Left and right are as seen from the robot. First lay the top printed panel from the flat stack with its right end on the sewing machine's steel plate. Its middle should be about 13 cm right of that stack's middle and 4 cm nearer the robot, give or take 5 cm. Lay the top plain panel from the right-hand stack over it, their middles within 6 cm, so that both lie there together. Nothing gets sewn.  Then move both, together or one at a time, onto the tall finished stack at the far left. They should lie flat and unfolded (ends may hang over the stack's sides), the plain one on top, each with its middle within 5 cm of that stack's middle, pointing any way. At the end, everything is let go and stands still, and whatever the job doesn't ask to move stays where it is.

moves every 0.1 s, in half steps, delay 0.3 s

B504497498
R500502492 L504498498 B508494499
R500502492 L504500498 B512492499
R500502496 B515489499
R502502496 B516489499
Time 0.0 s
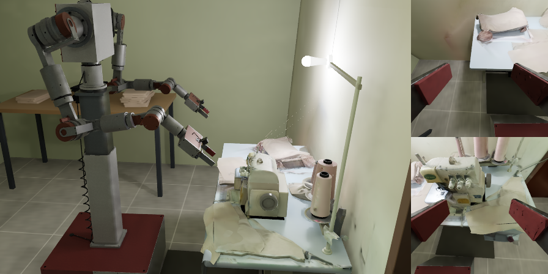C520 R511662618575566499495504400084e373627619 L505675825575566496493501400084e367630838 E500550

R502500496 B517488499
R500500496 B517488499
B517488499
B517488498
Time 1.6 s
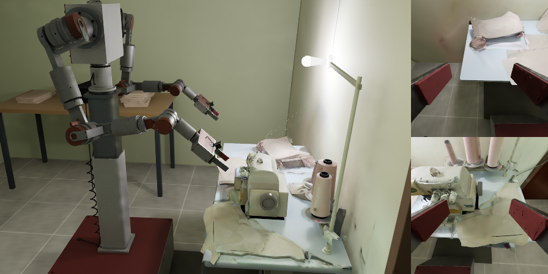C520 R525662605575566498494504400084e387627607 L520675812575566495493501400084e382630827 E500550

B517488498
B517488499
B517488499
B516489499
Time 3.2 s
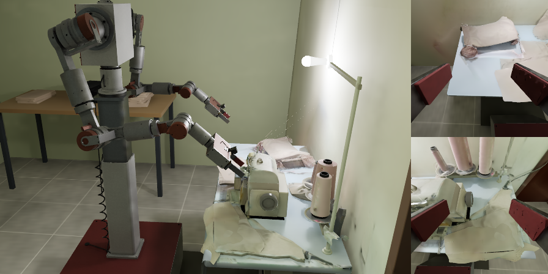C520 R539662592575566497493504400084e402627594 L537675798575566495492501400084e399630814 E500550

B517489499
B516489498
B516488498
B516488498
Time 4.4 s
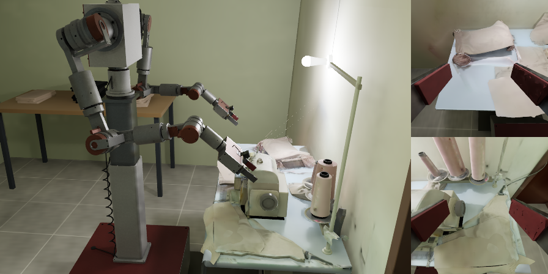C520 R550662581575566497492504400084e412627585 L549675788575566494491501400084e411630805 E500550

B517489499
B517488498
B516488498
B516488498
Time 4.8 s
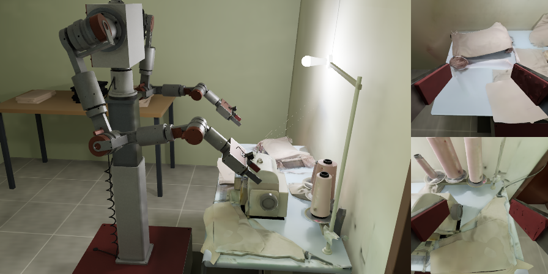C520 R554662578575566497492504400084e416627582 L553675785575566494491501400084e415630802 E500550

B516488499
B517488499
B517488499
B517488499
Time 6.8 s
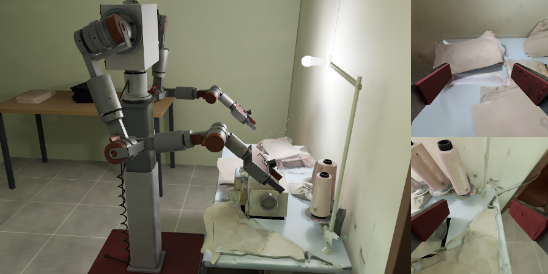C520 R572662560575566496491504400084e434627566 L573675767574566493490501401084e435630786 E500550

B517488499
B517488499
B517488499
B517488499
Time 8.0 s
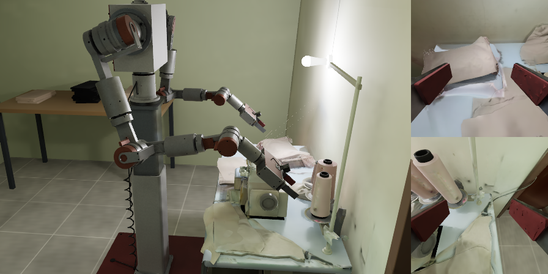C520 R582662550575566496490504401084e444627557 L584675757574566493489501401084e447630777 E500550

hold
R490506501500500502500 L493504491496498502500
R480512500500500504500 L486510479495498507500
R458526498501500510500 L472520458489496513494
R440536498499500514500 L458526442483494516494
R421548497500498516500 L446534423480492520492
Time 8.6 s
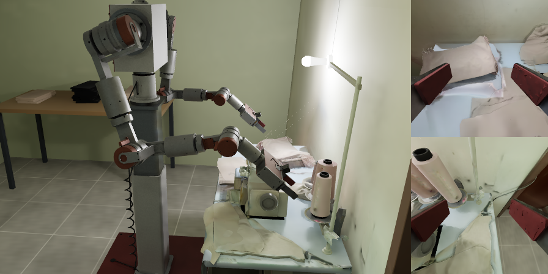C520 R581663550574567496491504401084e443627556 L584676756574567493490500401084e447630775 E500550

R409554497500498518500 L439542413476492524493
R405556495500500520495 L437544408474492527491e491500467
R405558495500500520495 L435542408474490527493e494500474
R407558497500500520500 L435542408476492526491
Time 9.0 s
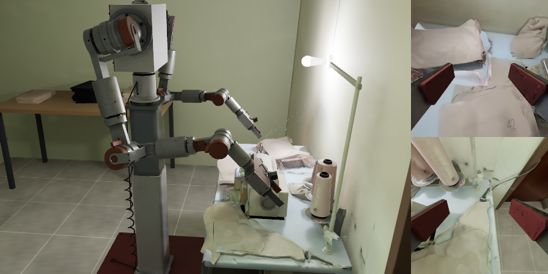C520 R567671550567574496491503400084e435628555 L575682743565575487496487401076e445631767 E500550

R405556497500498520500 L437542408476492526493
R405556497502498520500 L437542408474490525491e494500484
R405556495502500520500 L435542408474490525493e498502500
R415560496500500518500 L440548419478494524491
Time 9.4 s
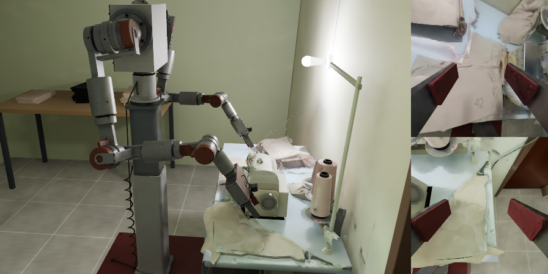C520 R546684549555584496491501400080e423629554 L561691723550583476508468406065e443631759 E500550

R423566497500500516500 L449554425480494522493
R443564497499500512500 L462556443485494515490e511502511
R460562500501498510500 L474554462491496511491e517504531
R480546500 L486542483
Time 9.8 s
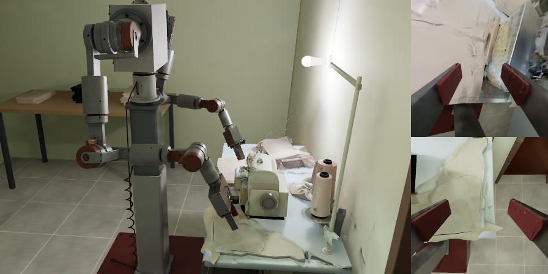C520 R528696548543590497491501400080e413628552 L547701703536586463520454414054e442631756 E500550

R494532501 L497530494
R498516500 L500516498e510502519
Le508502519
hold
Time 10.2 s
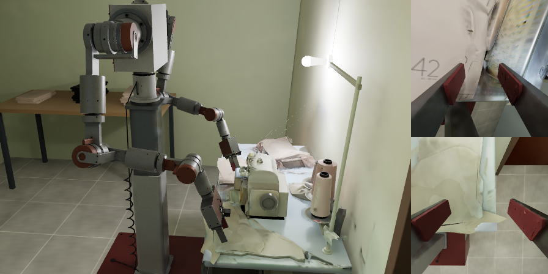C520 R520707547538593497492500400080e410628552 L542712697531586459527451417046e443631758 E500550

hold
hold
L500506502506500501500
L500510502512500503500
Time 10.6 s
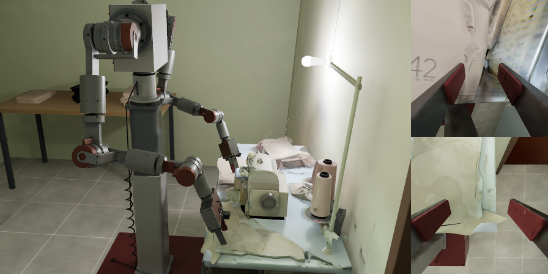C520 R520709547537593497492500400080e410628552 L541713696530586459527451417045e445631760 E500550

L500518502523502508493e535498487
L500526504531502511493e554496481
L505528506531502509495
L504528502527500507500
L502522500514500503500e540496500
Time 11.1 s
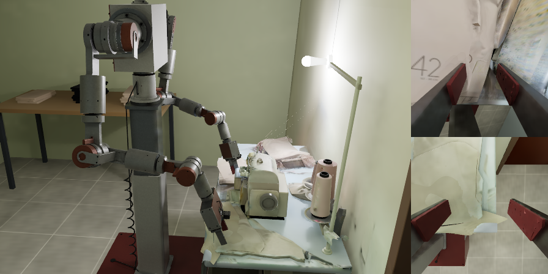C520 R520709547537593497492500400080e410628552 L541717697526592470529463412041e449630757 E500550

L502518498506500499500e532500523
L502514504504502500480
L502508502500500500481
L502506500500500500492e518500520
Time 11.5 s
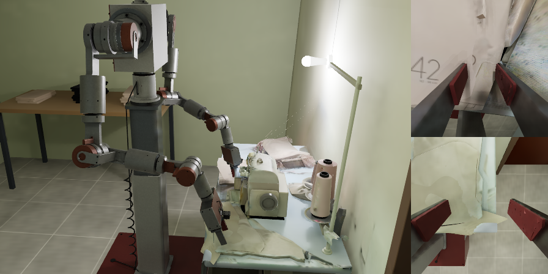C520 R520709547537593497492500400080e410628552 L541722696522596484529478407038e458629753 E500550

L500498502e519500526
L500502504500500500481
L500502500500500500481
L500500500500500500492
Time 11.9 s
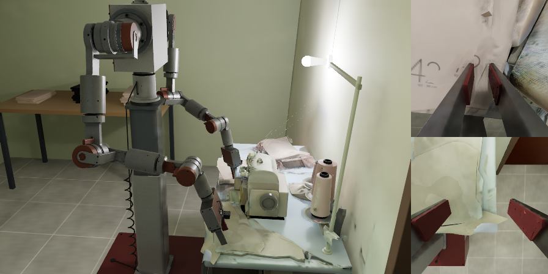C520 R520709547537593497492500400080e410628552 L541724698522596485530479407019e461629755 E500550

L500500502500500500492
L500500500500500500492
hold
hold
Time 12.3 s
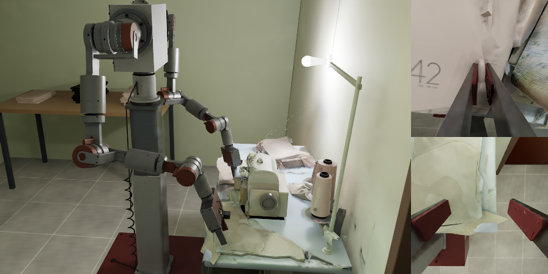C520 R520709547537593497492500400080e410628552 L541724698522597486530479407009e462629757 E500550

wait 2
L502486500500502500492
L502472502500506500492
L502444502498512500492
L506418501496518500492e516500545
L506404497496520498492e522498546
L507392493494522497492
L505410467488522497492
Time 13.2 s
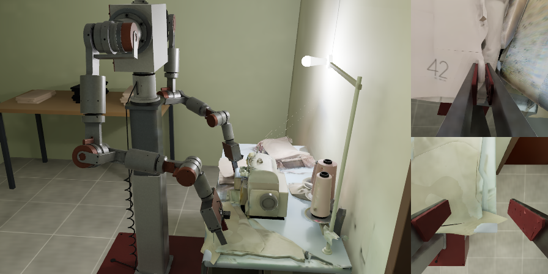C520 R520709547537593497492500400080e410628552 L542714698521596483524478405009e462629760 E500550

L503434443485518495492
L501466426485512493492
L494496414485508495492
L493514426490504499492
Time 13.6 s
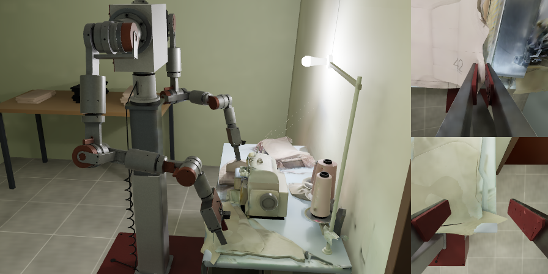C520 R520709547537593497492500400080e410628552 L543694693520594473508471405009e467629766 E500550

L495524442
L496522462
L500518476e514496499
L501512488e517496510
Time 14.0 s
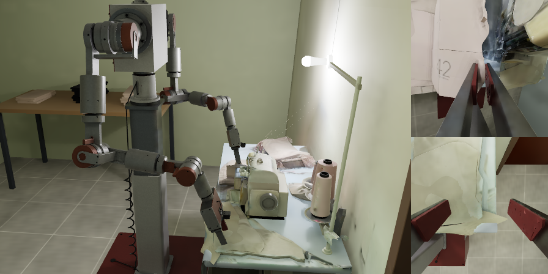C520 R520709547537593497492500400080e410628552 L542694677520591464502463407009e467628761 E500550

L502506496
L500504498
hold
hold
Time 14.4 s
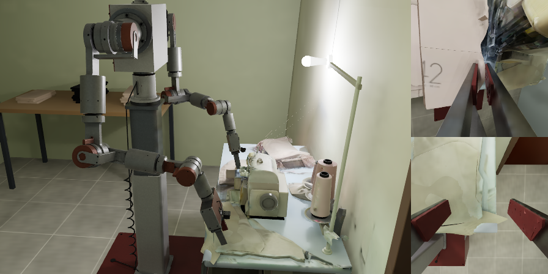C520 R520709547537593497492500400080e410628552 L542697672520591464502463407009e470628759 E500550

hold
L500500500500502498516
L500500500500502498516
L500500500500500500507
hold
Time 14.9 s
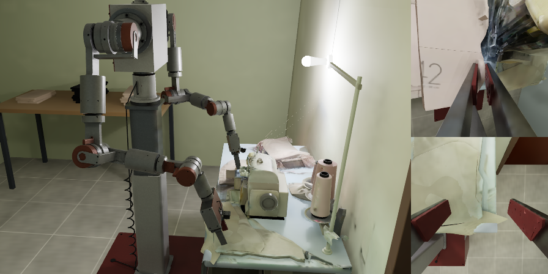C520 R520709547537593497492500400080e410628552 L542697672520591464502463407012e470628759 E500550

hold
hold
L494494501
L488488503500502502500
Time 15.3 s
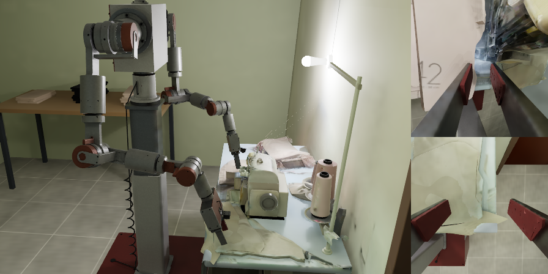C520 R520709547537593497492500400080e410628552 L542697672520591464501463407024e470628759 E500550

L474482498
L463476491500498502500
L445484473502492502510e475506486
L434490456504488502510e463506469
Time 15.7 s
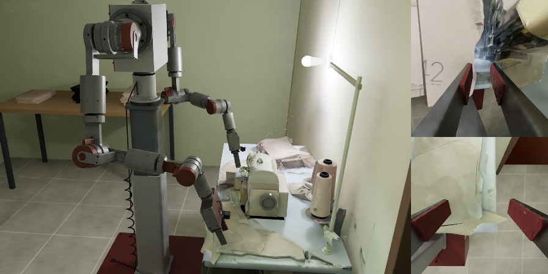C520 R520709547537593497492500400080e410628552 L541695672520591463501463407024e469628759 E500550

L438512436504486502510
L444534419502484502507
L461552411500486504500
L477564408501488508500
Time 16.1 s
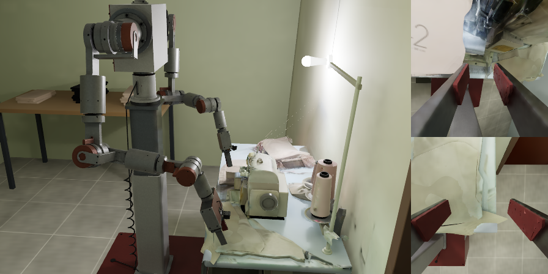C520 R520709547537593497492500400080e410628552 L529693666521592467508465407036e463629754 E500550

L488554417499490508500
L493546426497492506500e539474444
L497534450498494504500e541480466
L503518470
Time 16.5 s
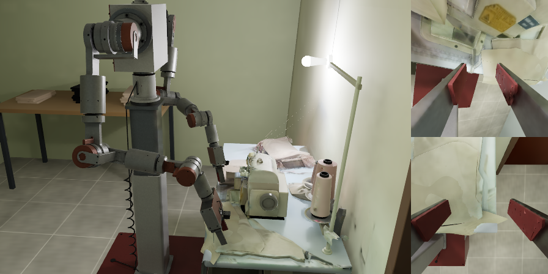C520 R520709547537593497492500400080e410628552 L520704646520593470519466408040e459626737 E500550

L500508484
L500502496
hold
hold
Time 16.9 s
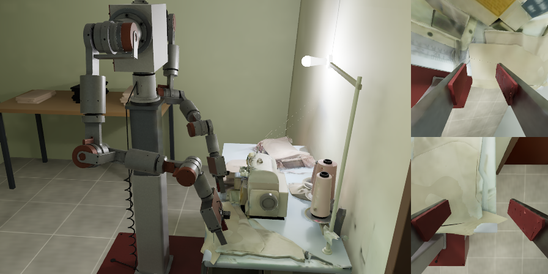C520 R520709547537593497492500400080e410628552 L520711638518594470524466409040e465622729 E500550

R502508502 L502506500
R502516502 L502514500
R502530502500502500484 L504526500500498500492
R504542504500502500484 L508534499500500500492
R504546504500500500490 L508536499500502500492
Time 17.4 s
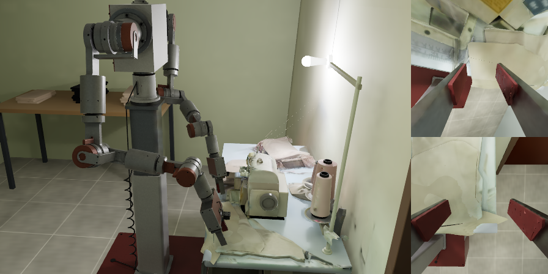C520 R520710547537593497492500400080e410628552 L520713638518594470524466409040e466622729 E500550

R504544504500500500494 L508536499500500500494
R502532502500500500495 L506528499500500500494
R502520502 L504520500
R500512500500500500484 L502512500500500500487
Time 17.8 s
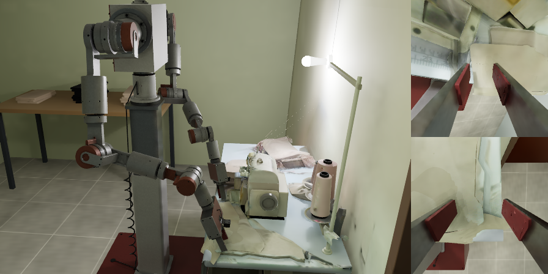C520 R520719547537593497491500400062e412628554 L521720638519594470524466409030e470620728 E500550

R500506500500500500485 L502508500500500500488
R500504500500500500495 L500506500500500500495
hold
R500500500500500500460 L500502500500500500484
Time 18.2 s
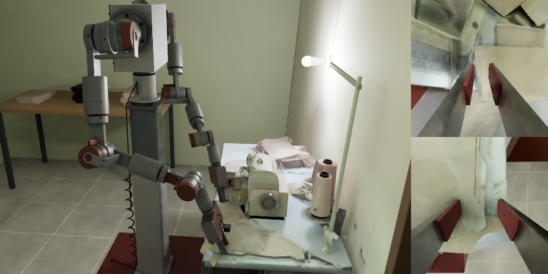C520 R521723547537593497491500400047e414629554 L522724638518594470524466409018e475618727 E500550

R500500500500500500460 L500500500500500500485
R500500500500500500474
R500500500500500500491
R500500500500500500492
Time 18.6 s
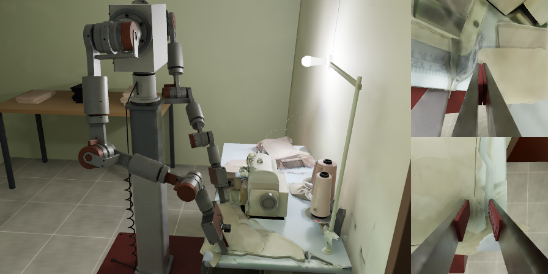C520 R521723547538593497491500400017e414629554 L522725638518594470524466409000e475618727 E500550

R500500500500500500492
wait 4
L500496500500500500514
L498494502500500500507
L499488506500500500508
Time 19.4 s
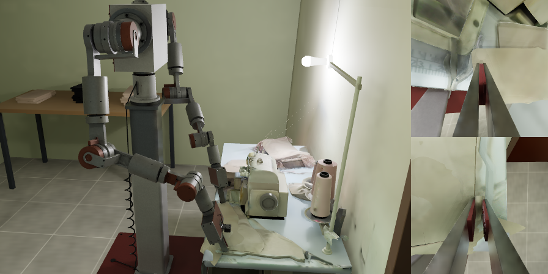C520 R521723547538593497491500400008e414629554 L522725637518594470524466409000e475618727 E500550

L497486510500500500508e473514511
L497494508500500500517e472510503
L496504504500498500514
L500510500500500500505
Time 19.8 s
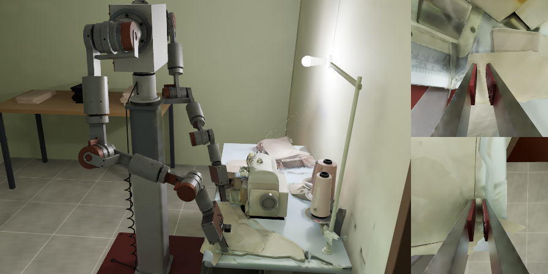C520 R521723547538593497491500400008e414629554 L523722638519593470524466409013e475619728 E500550

L500514500
L500514498500500500494
L500512498500500500494
L502506500500500500494
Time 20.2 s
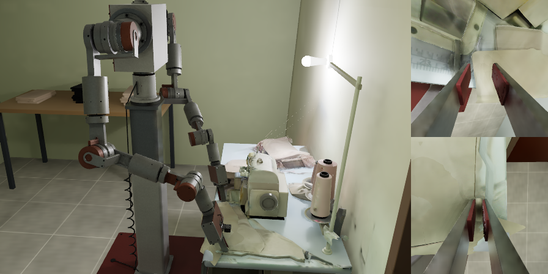C520 R521723547538593497491500400008e414629554 L521723639519594470524466409029e472620728 E500550

L502502500
L500502500500500500478
L500500500500500500478
L500500500500500500491
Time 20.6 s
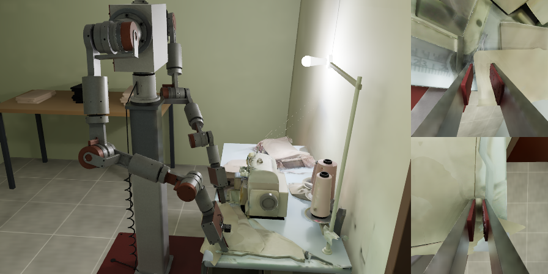C520 R521723547538593497491500400008e414629554 L521725638519594470524466409022e473619727 E500550

L500502500500500500491
L500502500500500500491
hold
hold
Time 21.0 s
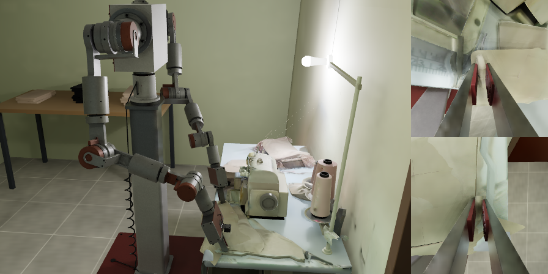C520 R521723548538593497491501400008e414629554 L521725638519593469525465409009e473619727 E500550

hold
hold
hold
hold
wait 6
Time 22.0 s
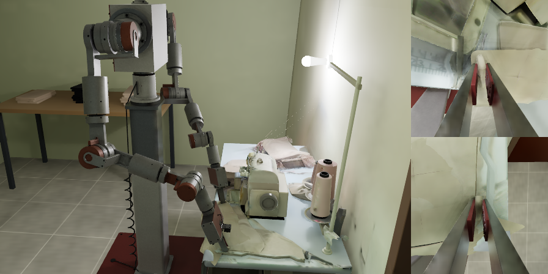C520 R521723548538593497491501400008e414629554 L521725638519593469525465410009e473619727 E500550

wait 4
R500496500 L500494500
R500492502 L502490498
R498480502 L500480498
R496470504498500500492 L500466496502500500491
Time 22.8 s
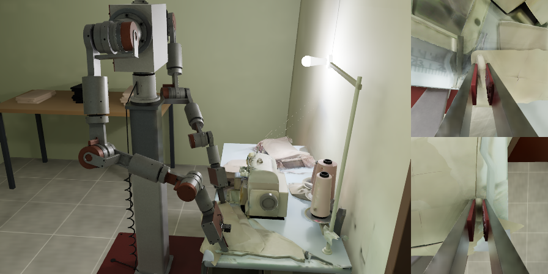C520 R521723548537593497491501400008e414629554 L521725638519593469525465410009e473619727 E500550

R493454509 L498450496504502502492
R489442513496502500492 L496438498506502501492e480506500
R488430519494504501492 L496428504508502501492e478506498
R486420525494504501492 L495420507508502503492
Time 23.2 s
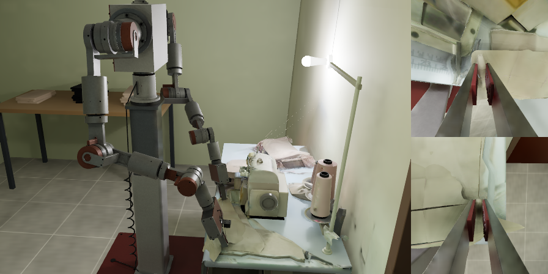C520 R521718549537593496492499400008e412628555 L523719638519594471524467409009e473619728 E500550

R487426527496504500492 L497424506506504503492
R489432527496504500492 L499430508506504501492
R492452519 L499452508
R495472513498500500492 L500472504502500502492
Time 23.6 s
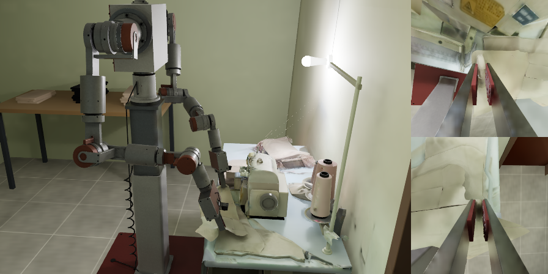C520 R518702553537593492490495401008e408628558 L522703639517596476523473406009e470620728 E500550

R499488506 L500488500
hold
hold
hold
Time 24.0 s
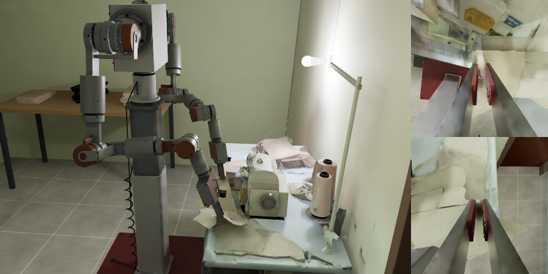C520 R517693556537592489488493401008e407628561 L521694640515597479522476405009e471620728 E500550

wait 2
R497490512 L499490512
R494482523498502500492 L498482524500502500492
R490466547 L499468548502504500492
R489450569500504500492 L498450566
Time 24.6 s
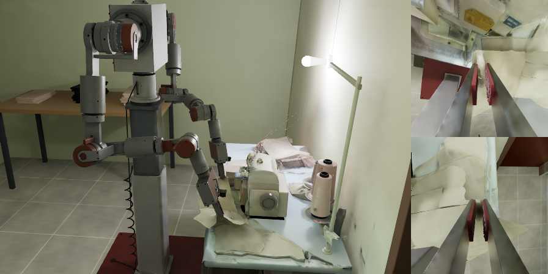C520 R517692557537592489488493401008e407629562 L521693640515597479522476405009e471620729 E500550

R484438590500504500492 L496442585502504500492
R483432600498504500492 L495436597
R490444607 L500446606502504500492
R495456615500502500492 L504456608
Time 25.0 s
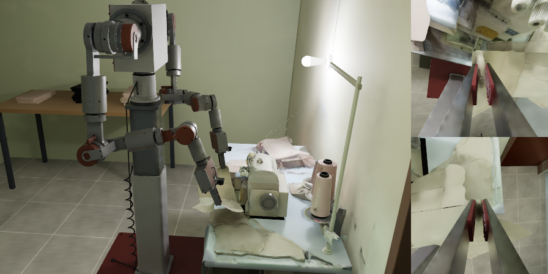C520 R514683569536592487485492401008e407629570 L522684651515597479519476405009e470624737 E500550

R504470620 L509474618e476516569
R512482625 L511486619502500500492e471514571
R514488627502500500492 L512496623
R516492625e539492546 L514496625
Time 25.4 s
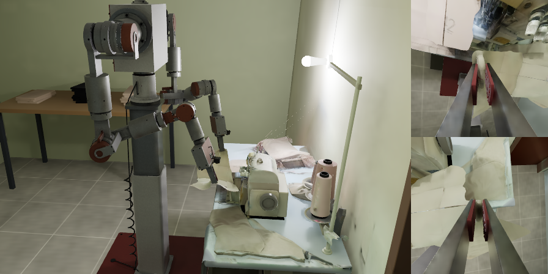C520 R512673592535592485483491402008e409628587 L521672674515597479516477404009e469627753 E500550

R517492629e548494536 L515498629
R518492625502498498492 L512498625502500502492e476496583
R518494625 L518500627e478492579
R520496625e560484542 L522498622
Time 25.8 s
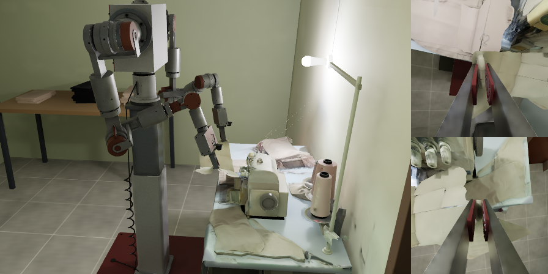C520 R515670619535593486482492402008e416625601 L524670700515597480516478404009e464629771 E500550

R530498622504504500492e578484535 L534502621502504500492
R541498614506506497492 L543502614502508500492
R552506603508506497492 L560506601500508500492
R559518593508508499492e635482487 L575512591500508500492
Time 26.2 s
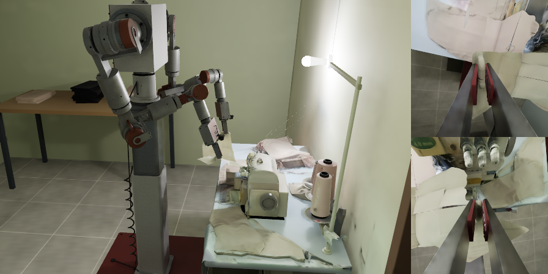C520 R518670646535593487481494402008e428622611 L529670727513597481515479403009e462626790 E500550

R570532561504506498492e634478477 L584522560e544478520
R576544535502502498492 L588532534502504500492e552488493
R562556516 L573548503
R548562501 L557562483
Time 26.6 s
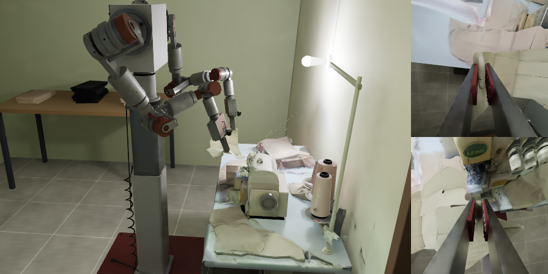C520 R529673668536593491475500403008e448617615 L542673748512597480509479403009e467620804 E500550

R528558499 L530574473502500500492
R514554497 L511582469504500500492
R506546499 L503582472506500499492
R502540500 L500580476506500501492
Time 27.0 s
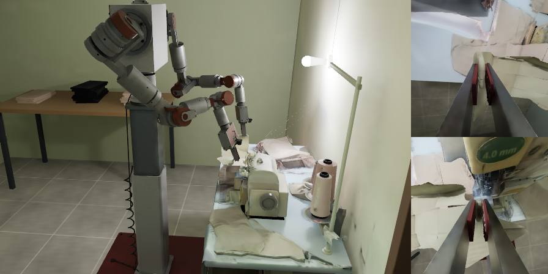C520 R541686671536593491474500403008e464612613 L555684748511598481508480402009e475619800 E500550

R502526500 L498574478506500501492
R502514500 L498568482508500499492
R502508500 L501560486508500499492
R502506500 L499554488508500501492
